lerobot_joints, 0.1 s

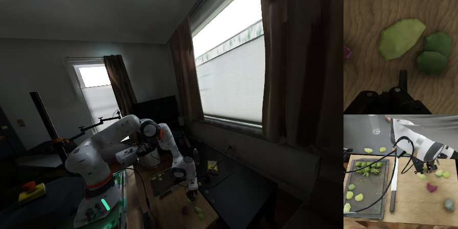R joints 0 70 -5 -102 33 170 35, 533 -92 58, 0 0 -100, 94 35 0, 53. Camera 255 -620 885, 37 90 -22, 89 -41 -18
{"j1.pos": 0.4, "j2.pos": 69.6, "j3.pos": -4.7, "j4.pos": -102.3, "j5.pos": 32.9, "j6.pos": 170.2, "j7.pos": 35.3, "grip.pos": 63}

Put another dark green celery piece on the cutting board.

{"j1.pos": 0.4, "j2.pos": 70.8, "j3.pos": -4.6, "j4.pos": -101.3, "j5.pos": 32.8, "j6.pos": 170.4, "j7.pos": 35.3, "grip.pos": 62}
